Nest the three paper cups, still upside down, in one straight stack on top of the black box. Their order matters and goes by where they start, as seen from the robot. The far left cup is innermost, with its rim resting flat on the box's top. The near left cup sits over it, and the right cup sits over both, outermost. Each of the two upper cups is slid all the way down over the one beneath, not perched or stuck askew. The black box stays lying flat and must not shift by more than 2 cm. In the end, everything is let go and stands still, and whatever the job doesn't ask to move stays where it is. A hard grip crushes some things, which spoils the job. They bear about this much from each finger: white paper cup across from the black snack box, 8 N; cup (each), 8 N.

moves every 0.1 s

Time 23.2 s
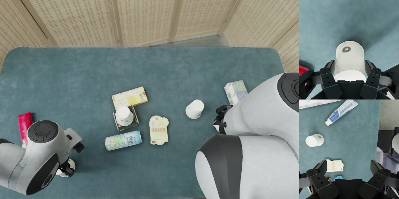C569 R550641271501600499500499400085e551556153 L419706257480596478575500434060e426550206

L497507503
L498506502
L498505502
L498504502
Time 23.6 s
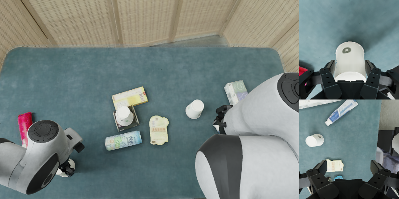C569 R550641271501600499500499400085e551556153 L419707258481596478575500434060e426550207

L498504502
L499504501
L500503500
L500503500
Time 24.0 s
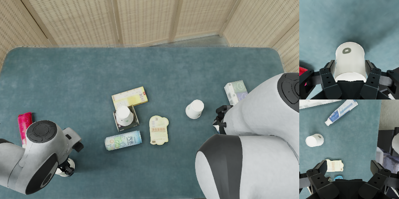C569 R550641271501600499500499400085e551556153 L418707258481596479576500435060e426550208

L500502500
L500502500
L500502500
L500502500
L500502500
L500502500
L500502500
L500502500
L500502500
L503487502
L506471505
L511449508
L515429510
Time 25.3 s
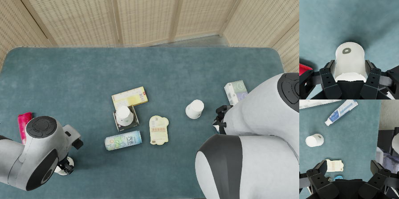C569 R550641271501600499500499400085e551556153 L418703260480595477577500436060e426550204

L520415509
L519431503
L521431500501502497500
L519455493500501496500
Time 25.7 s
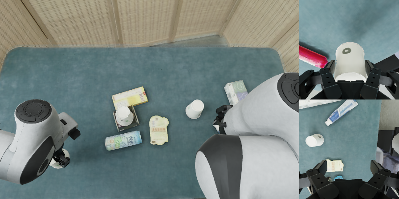C569 R550641271501600499500499400085e551556153 L420684265478595479577504436060e427549187

L517471491499501496500
L515484490499502495500
L514492488498502495500
L514493488498502495500
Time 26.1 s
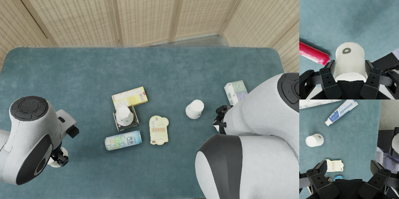C569 R550641271501600499500499400085e551556153 L421680265478595479576504436060e427549182

L514493488498501495500
L512493490499501496500
L508493493
L504495495
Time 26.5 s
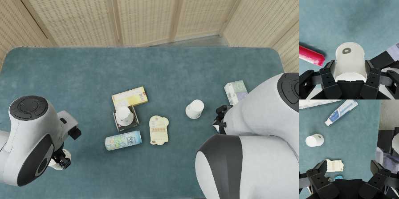C569 R550641271501600499500499400085e551556153 L424678264481596478576500435060e426549180

L501498496
L499502496
L499503497
L499503499
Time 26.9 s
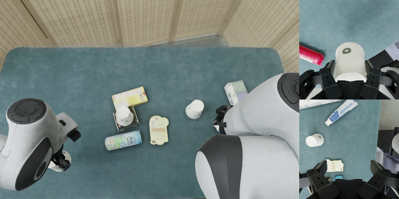C569 R550641271501600499500499400085e551556153 L424678262481596478576500435060e426550177

L499502502
L499502503
L499501503
L499501503
L500501503
L500501503
L500501503
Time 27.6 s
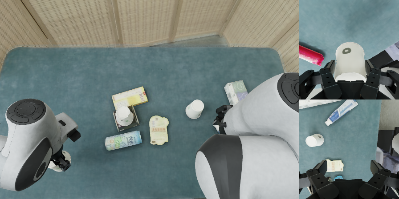C569 R550641271501600499500499400085e551556153 L424678262481596479576500435060e426550177

L500501502
L500501501
L499502501
hold
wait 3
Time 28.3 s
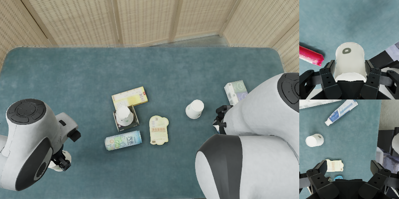C569 R550641271501600499500499400085e551556153 L424678262482596479576500435060e426550178

hold
hold
L499499502
L500498502
L500498502
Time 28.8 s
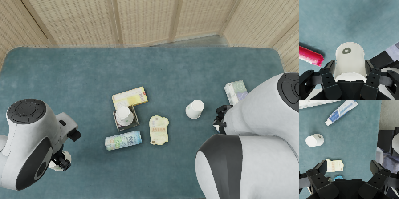C569 R550641271501600499500499400085e551556154 L424679262482596478576500435060e426549178

L500498501
R501510509500500500487 L510496509
R501521519500500500487 L521493517
R502531528500500500487 L532491525
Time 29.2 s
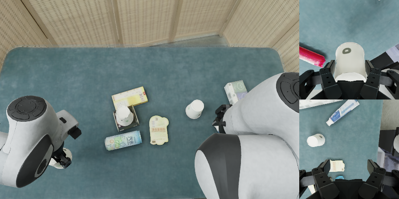C569 R550643273501600500500500400072e551556156 L426677265482596480576501435060e427549180

R503539534 L541490529
R504541534 L543491528
R504541535 L544491527497499501500
R505539536 L543491527496499501500
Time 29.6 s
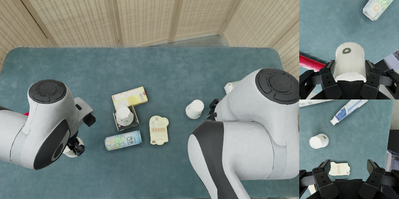C569 R550652280500600500500500400072e551552166 L435675274482596481575501434060e428549187

R506534536 L541490525497498501500
R507533537 L541490526497498501500
R507534539 L542490526497498501500
R507533538 L541490525497498501500
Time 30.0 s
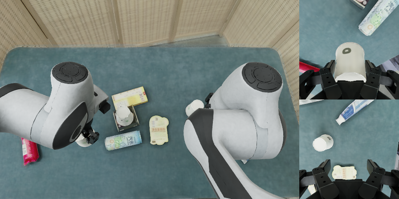C569 R551663289500600500500500400072e551549182 L447672283481596480575501434060e430549197

R507535538500499500500 L543491526
R507536539 L544492527
R508535538 L542493526
R508536538 L543495526
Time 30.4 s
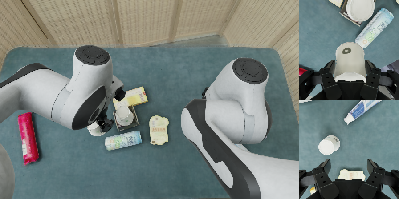C569 R551673298500600500500500400072e551549196 L458670292481596480575501434060e433550207

R507535539 L543497526
R507534537 L541499524
R506526530 L531499517
R506523527 L527499514
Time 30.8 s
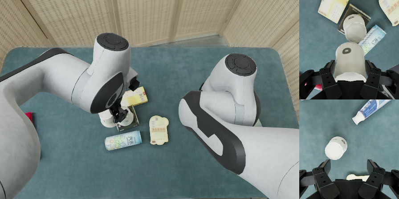C569 R552681306500600499499499400072e551551209 L468671300482596479575500434060e436553217

R506519524 L522498511
R506516522 L520497509
R506515520 L519496507
R506513518 L517496506
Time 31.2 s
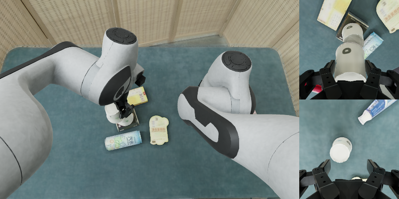C569 R552685310500600499499499400072e552553216 L472672304483596478576499435060e437555222

R506512516 L515496504
R506511515 L513495503
R506511515 L512495503
R505511514 L512495503
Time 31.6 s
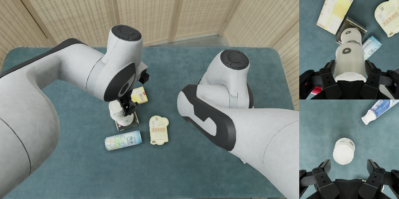C569 R553687313500600499499499400072e552554219 L475673306483596478576498435060e438556225

R505510513 L511494502
R505508511 L509494500
R505506510 L507494498
R505505508 L505493497
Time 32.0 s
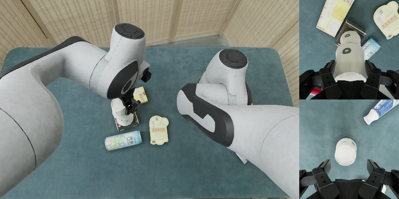C569 R553689314500600499499499400072e552555221 L477673307483596478576498435060e439557226

R505504508 L504493496
R505504507 L503493497
R505504507 L501495498
R505504506 L498497500
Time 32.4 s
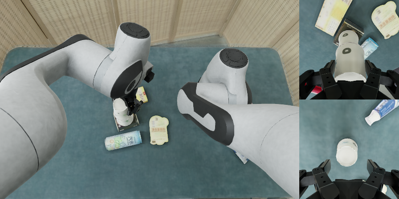C569 R553689315500600499500499400072e552555222 L479672306482596477576499435060e439557226

R503503504 L497499500
R502502503 L497499500
L497499500
L498499499
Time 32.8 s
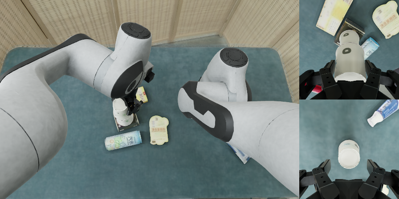C569 R554690316500600499501499400072e552556223 L478672306481596477576500435060e439557226

L498499499
R500499498 L498499499
R499499498 L498499499
R499499498 L498499499
R499499498 L498499499
R499499498 L498500499
R499499498
R499499498
R499499498
R499499498
R500508499 L500505498
R500517499 L500509498
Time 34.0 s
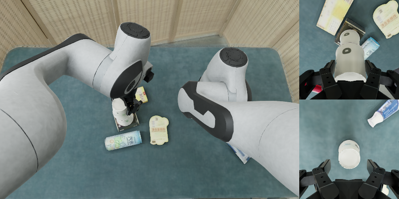C569 R554690316500600500501500400072e552556224 L478672306481595477576500435060e439557226

R500528499 L501521499
R500538500 L502532501
R500539500500501500488 L503542503
R500535501500501500488 L504546505
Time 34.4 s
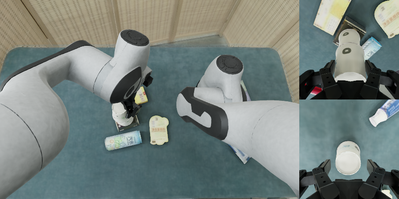C569 R554698315500600500501500400066e552558228 L477678305480595477576500435060e440558227

R500528502500501500488 L504544506
R500518502 L505533507
R500513503 L505527507
R500510503 L506522507
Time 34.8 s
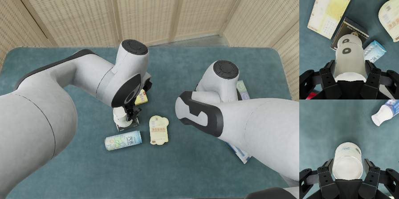C569 R554703315500600500501500400060e552560231 L477686305480595476576499435060e441560232

R500510504 L506520507
R500511503 L506520507
R500511503 L505520506
R500511503 L505520506
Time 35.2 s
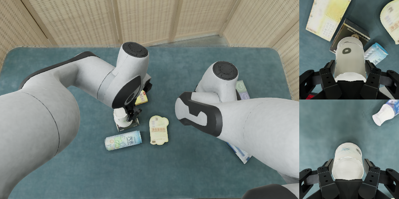C569 R554705315500600500501500400060e552561232 L477690305481595477576499435060e441561233

R500511503 L505519506
R500511503 L506516506
R500511504 L506513505
R500510504 L506510505
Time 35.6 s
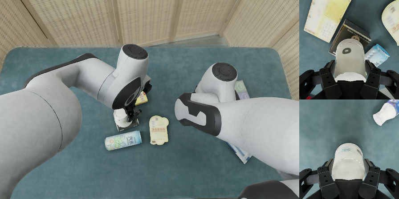C569 R554706315500600500501500400060e552562233 L477692305481595476576499435060e441562234

R500508504 L506509506
R500507504 L506509506
R500506504 L506509506
R500505504 L505508505
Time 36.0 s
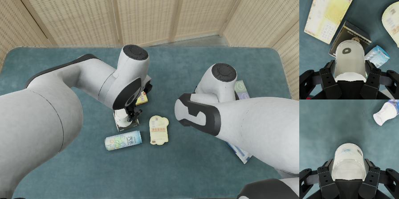C569 R554707315500600500501500400060e552562234 L477693306481595477576500435060e441563235

R500505504 L504506503
R500505504 L502503503
R500505504 L501500503
R500505504 L501499503
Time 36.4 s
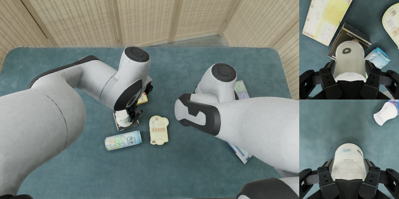C569 R554707315500600500501500400060e552562234 L478694306481596478576500435060e442563236

R500504504 L501499503
R500504503 L501499502
R500503503
R500503501
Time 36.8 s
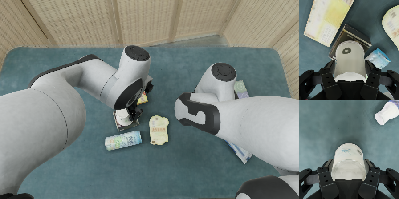C569 R554707316500600500500500400060e552562234 L478694307481596478576500435060e442563236

R500503501
R500503501
R500503501
R500503501
R500503501
R500503501
R500503501
R500503501
R500503501
R497488501 L500498499500500500525
R494473500 L500497500500500500525
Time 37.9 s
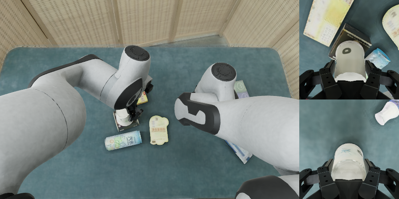C569 R554707316500600500500500400060e552562234 L478694306481596478576500435066e442563236

R493472500 L500497500500500500524
R489452496 L500484500500501499512
R486434491 L500472500
R483418488 L500455500
